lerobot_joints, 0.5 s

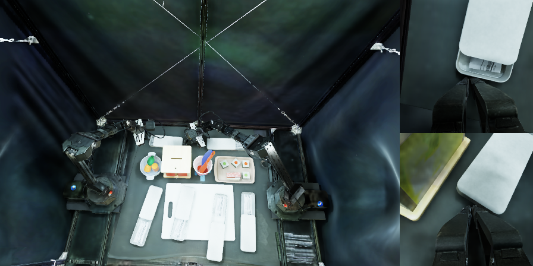R joints -44 50 -21 63 53 -115, 301 78 14, -29 73 -62, 85 50 19, 0. L joints 73 11 35 -36 35 87, 326 292 16, 9 -39 -92, -97 -23 1, 0. Camera -212 -6 1234, 43 0 -90, 3 -100 2
{"right_j1.pos": -44.1, "right_j2.pos": 50.2, "right_j3.pos": -21.1, "right_j4.pos": 62.9, "right_j5.pos": 53.1, "right_j6.pos": -115.4, "right_grip.pos": 0, "left_j1.pos": 72.5, "left_j2.pos": 11.2, "left_j3.pos": 35.4, "left_j4.pos": -36.2, "left_j5.pos": 34.9, "left_j6.pos": 86.9, "left_grip.pos": 0}

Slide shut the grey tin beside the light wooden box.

{"right_j1.pos": -42.9, "right_j2.pos": 53.0, "right_j3.pos": -26.2, "right_j4.pos": 65.8, "right_j5.pos": 52.5, "right_j6.pos": -117.4, "right_grip.pos": 0, "left_j1.pos": 72.3, "left_j2.pos": 11.1, "left_j3.pos": 35.5, "left_j4.pos": -36.0, "left_j5.pos": 34.9, "left_j6.pos": 86.8, "left_grip.pos": 0}
